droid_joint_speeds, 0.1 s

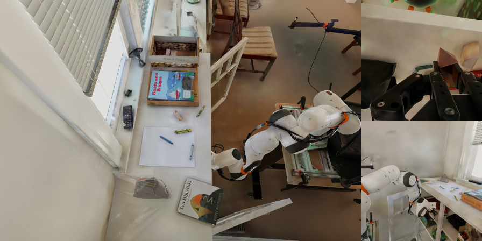R joints 30 68 -7 -97 11 209 5, 705 267 -332, 68 17 -71, -22 97 1, 21. Camera 763 595 1024, 4 -46 -89, -100 -9 1

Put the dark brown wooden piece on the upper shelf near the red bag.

[-0.03, 0.10, 0.01, 0.16, -0.03, -0.05, 0.01, 1.00]
